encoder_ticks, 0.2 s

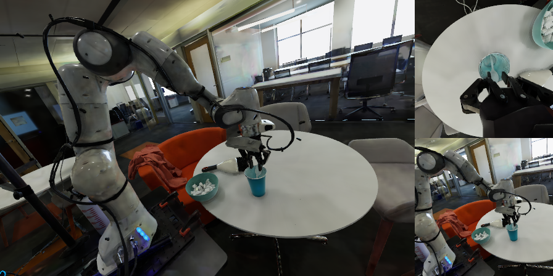R joints -5 17 -18 -127 11 143 -40, 502 -223 133, -1 1 -100, -12 99 1, 37. Camera 48 -582 550, 52 77 -37, 74 -62 -25
1986,2241,1838,602,2175,3671,1591,37

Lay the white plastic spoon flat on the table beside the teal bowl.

1982,2270,1848,603,2189,3701,1584,38
